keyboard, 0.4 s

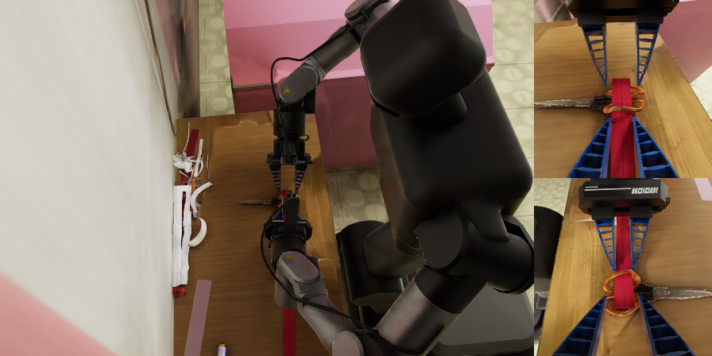R 59 1175 653, 0 71 -71, -100 0 0, 41. L 58 1190 586, 0 50 87, 100 0 0, 25. Camera 1214, 0 86 51, 100 0 0

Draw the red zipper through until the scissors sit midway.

R> f5 s6 L> x3
